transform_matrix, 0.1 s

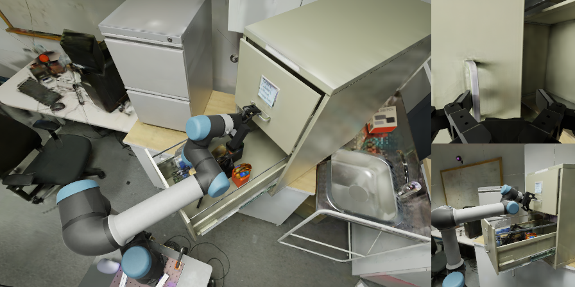R 593 -301 501, 72 -52 -47, -38 27 -88, 85. Camera 20 -354 1150, 53 20 -82, 35 -94 0
matrix: -0.587 -0.378 0.716 0.593 -0.809 0.273 -0.520 -0.301 0.002 -0.885 -0.466 0.501; gripper: 0.085

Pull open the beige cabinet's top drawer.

matrix: -0.586 -0.381 0.715 0.577 -0.810 0.274 -0.518 -0.290 0.002 -0.883 -0.470 0.500
